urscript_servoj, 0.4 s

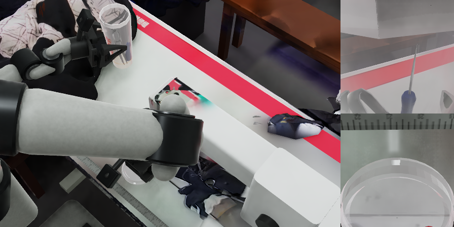R joints -68 35 -112 -96 -47 -12 -37, 275 -117 50, 0 1 -100, -1 100 1, 83. L joints 31 22 0 -132 7 14 -19, 473 140 179, 90 -39 -17, -40 -92 0, 69. Camera -10 -506 1034, 39 37 -84, 67 -74 -1
servoj([-1.1897, 0.6170, -1.9552, -1.6697, -0.8271, -0.2008, -0.6459]) # right
rq_move(19) # right
servoj([0.5395, 0.3865, 0.0033, -2.3026, 0.1300, 0.2520, -0.3240]) # left
rq_move(59) # left

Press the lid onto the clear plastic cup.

servoj([-1.2021, 0.6286, -1.9561, -1.6807, -0.8188, -0.2086, -0.6513]) # right
rq_move(24) # right
rq_move(65) # left
